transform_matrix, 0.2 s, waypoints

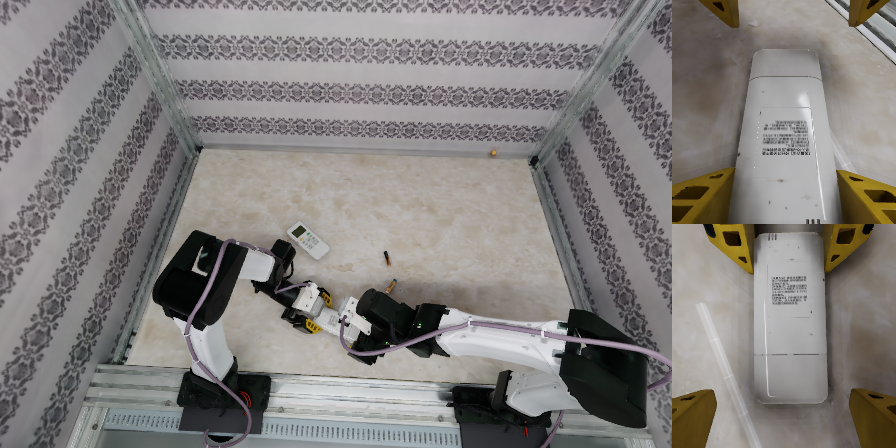R 135 3 54, 18 45 -87, 93 -37 0, 75. L 178 97 13, -31 -79 -53, -93 37 -2, 53. Camera -88 45 872, 53 3 -85, 5 -100 -1
right matrix: 0.320 0.929 0.183 0.135 0.813 -0.369 0.451 0.003 0.486 0.004 -0.874 0.054; gripper: 0.075
left matrix: -0.219 -0.927 -0.305 0.178 -0.487 0.375 -0.789 0.097 0.846 -0.024 -0.533 0.013; gripper: 0.053

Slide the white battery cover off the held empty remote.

right matrix: 0.322 0.929 0.183 0.135 0.812 -0.370 0.451 0.003 0.486 0.003 -0.874 0.054
left matrix: -0.198 -0.926 -0.321 0.172 -0.515 0.377 -0.770 0.101 0.834 0.013 -0.552 0.009; gripper: 0.038
